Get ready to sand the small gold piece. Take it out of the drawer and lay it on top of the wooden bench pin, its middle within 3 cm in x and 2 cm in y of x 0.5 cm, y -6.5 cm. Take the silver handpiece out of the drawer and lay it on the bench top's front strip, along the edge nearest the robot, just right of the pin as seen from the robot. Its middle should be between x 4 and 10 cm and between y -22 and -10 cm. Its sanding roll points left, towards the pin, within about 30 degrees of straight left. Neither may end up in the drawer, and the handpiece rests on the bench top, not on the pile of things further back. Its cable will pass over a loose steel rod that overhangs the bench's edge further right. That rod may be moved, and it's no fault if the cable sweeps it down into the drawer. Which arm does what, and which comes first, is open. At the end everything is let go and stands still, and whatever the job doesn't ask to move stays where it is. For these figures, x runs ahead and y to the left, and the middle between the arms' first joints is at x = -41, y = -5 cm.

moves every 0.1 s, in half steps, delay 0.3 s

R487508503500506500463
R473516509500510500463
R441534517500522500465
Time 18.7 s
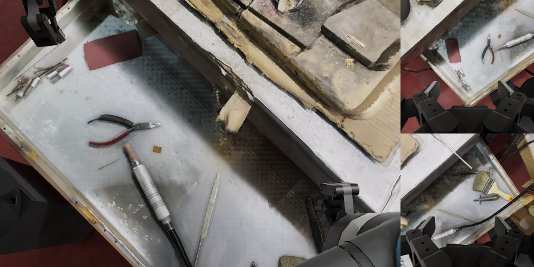C579 R539651243498600500509500400085 L451649321499600500512501401085

R419548524500530500481
R393562530500542500500
R386568533500548500500
R378572534500556500500
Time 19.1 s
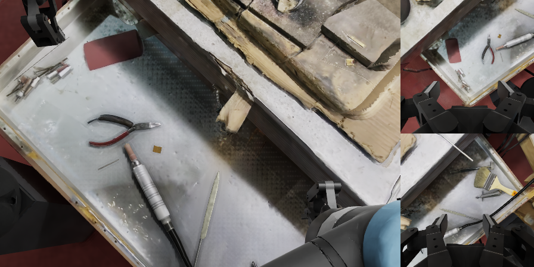C579 R533655245498600500500500400050 L451649321499600500512501401085

R378574534497560500500
R381580532497562500500
R386586531497562500500
R396598527500560500500
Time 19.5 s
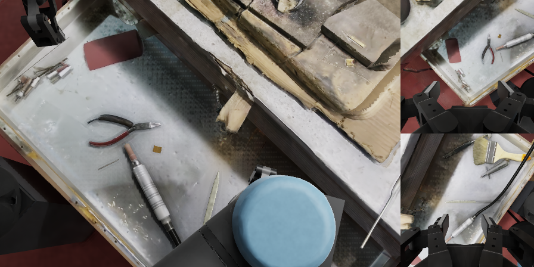C579 R513667251499600501468500405048 L451649321499600500512501401085

R405606526500558500500
R418620520500552500500
R429626517497548500500
R445634511497538500500
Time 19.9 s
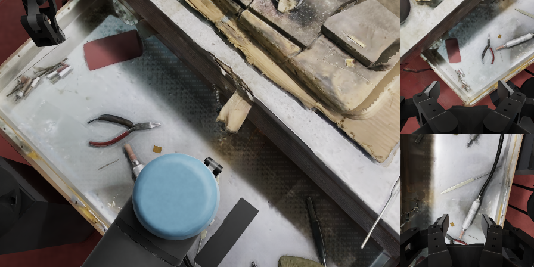C579 R493682258500600501434501425048 L451649321499600500512501401085

R456634510497532500500
R470622504498518501500
R476604502498510501500
R485574497
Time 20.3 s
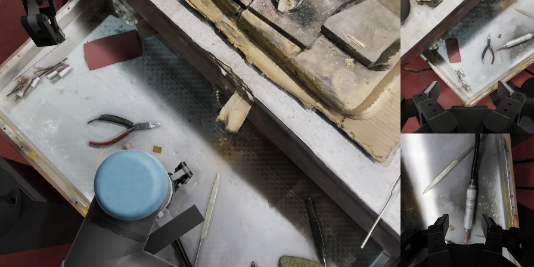C579 R481705262501600501415501447048 L451649321499600500512501401085

R487552497
R493524495
R495512494
R497504493
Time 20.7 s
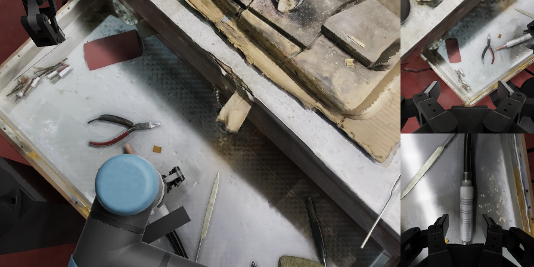C579 R478722263500600501412501452048 L451649321499600500512501401085

R497504493
R497504493
R497504493
R499502496
hold
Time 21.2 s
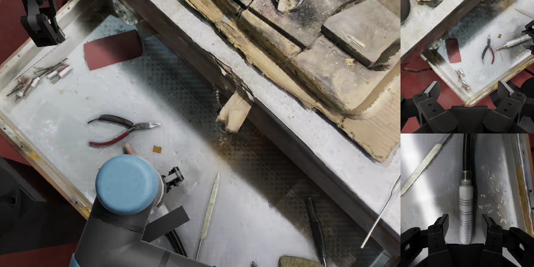C579 R477724263500600501412501452048 L451649321499600500512501401085

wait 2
R500512503
R499524506
R498542507
R499552506
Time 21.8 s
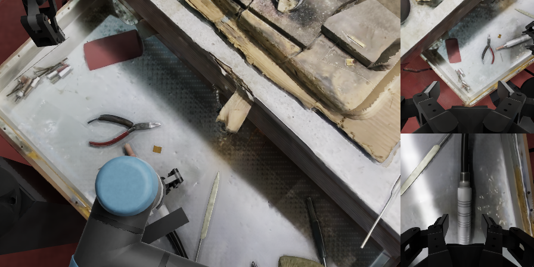C579 R477724262500600500412500452048 L451649321499600500512501401085

R500546503
R500532500
R500512500
R500506500
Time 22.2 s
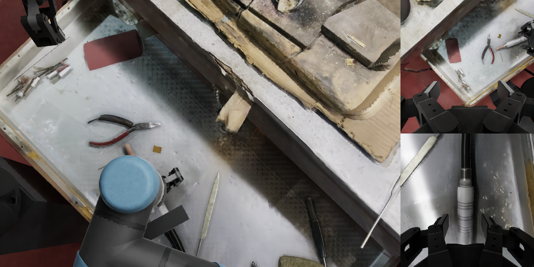C579 R477731264500600500412500452048 L451649321499600500512501401085

hold
hold
hold
hold
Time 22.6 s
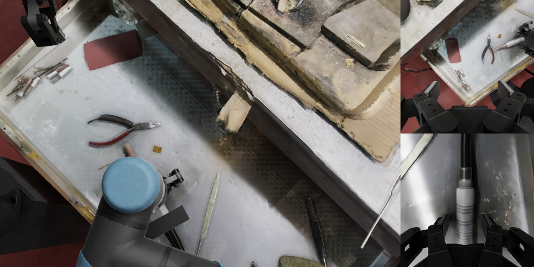C579 R477734263500600500412500452048 L451649321499600500512501401085

R500498500500502500460
R500498500500502500460
R498496501500502500460
R500494503500500500469
R501478502500500500476
R504462502500500500476
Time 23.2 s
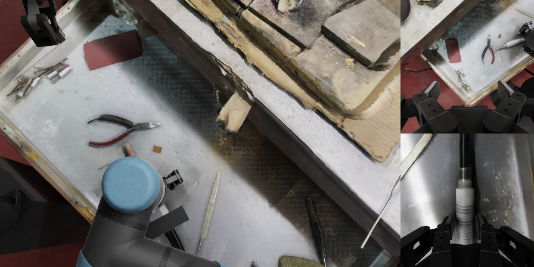C579 R477734263500600500412500453027 L451649321499600500512501401085

R513422503502500499476
R518392503
R533364506
R543358509500498500490
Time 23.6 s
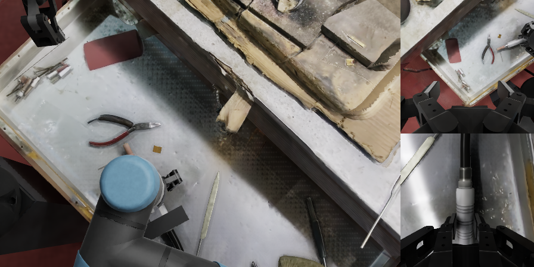C579 R477730263500600499412499453024 L451649321499600500512501401085

R564360512500492500490
R577366515502486499490
R593380517503482500490
R605388518502480499490
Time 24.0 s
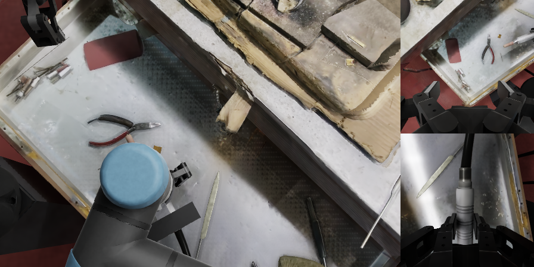C579 R483707264500600499412499452024 L451649321499600500512501401085

R612396520500478500490
R614398521502478499490
R619410530500478500490
R624420536500480500490
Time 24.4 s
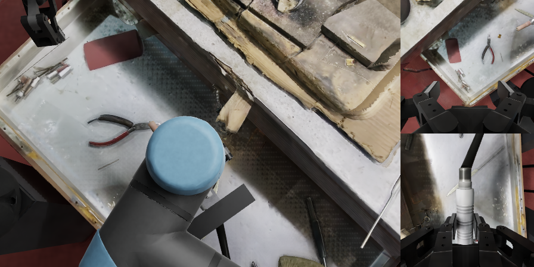C579 R499685267500600499419500442024 L451649321499600500512501401085

R628444553500484500490
R630460562502488499490
R621500570500494500490
R611524567
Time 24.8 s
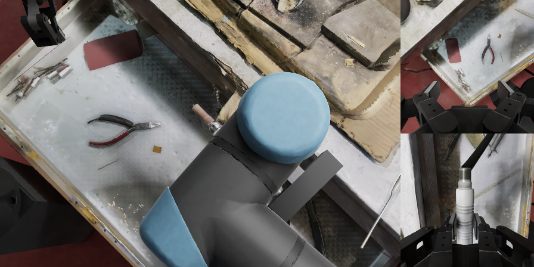C579 R521669273500600499427500431024 L451649321499600500512501401085

R573550546
R543556524
R515548506
R507536502
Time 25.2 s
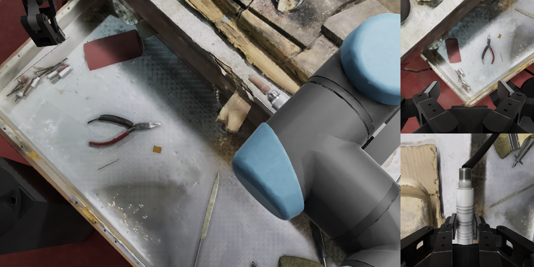C579 R542670285500600499430499428024 L451649321499600500512501401085

R502516499
R502508499
hold
hold
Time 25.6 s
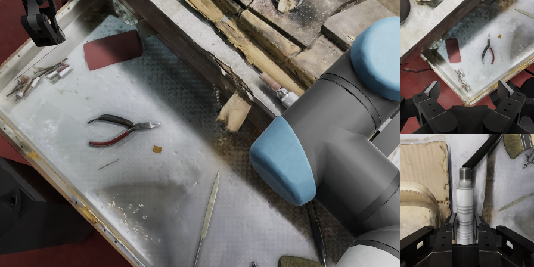C579 R545678287500600500430500428024 L451649321499600500512501401085

hold
hold
R500500497500500500514
R499498498500500500513
R500498500500500500513
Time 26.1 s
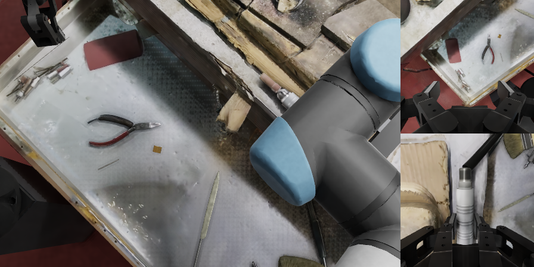C579 R545678287500600499430500428024 L451649321499600500512501401085

R500496500500500500507
R500484500
R500470500
R503438497
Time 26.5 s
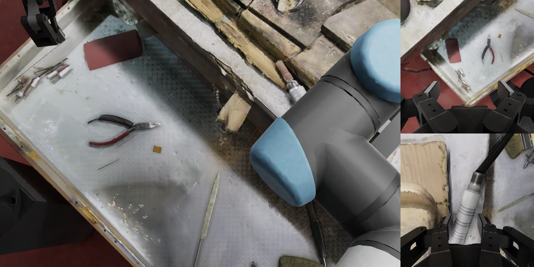C579 R545678286500600499430499428037 L451649321499600500512501401085

R505414491
R517400461
R527404432
R537424406
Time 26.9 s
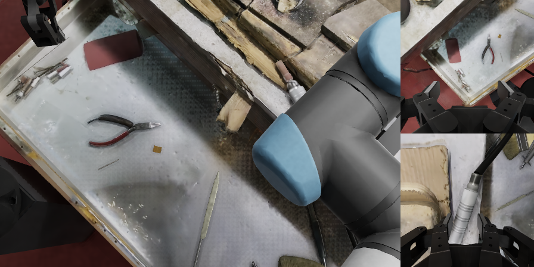C579 R545670286500600499430499428037 L451649321499600500512501401085

R541442398
R537460406
R530468419
R520480445
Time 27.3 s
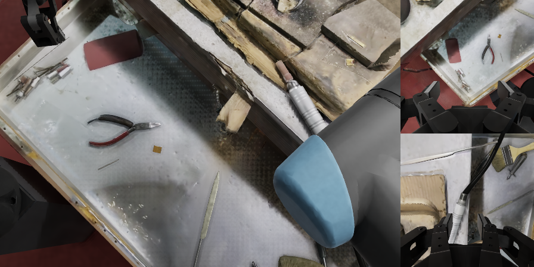C579 R550657273500600499430499428037 L451649321499600500512501401085

R513486462
R505494483
R501496492
hold
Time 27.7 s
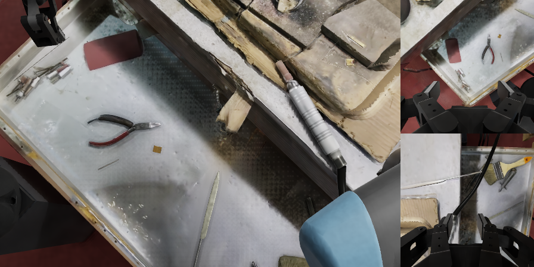C579 R556651260500600499430500428037 L451649321499600500512501401085

hold
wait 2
L505512491500494500460
L511524481500486500460
L526554459500472500460
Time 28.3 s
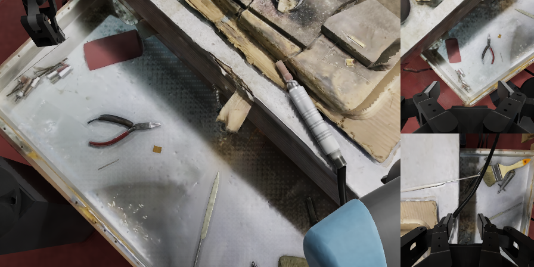C579 R556651258500600499430500428037 L451649321499600500512501401085

L536574445500460500461
L546598427502446499475
L548604423500440497487
L551610417500432497500
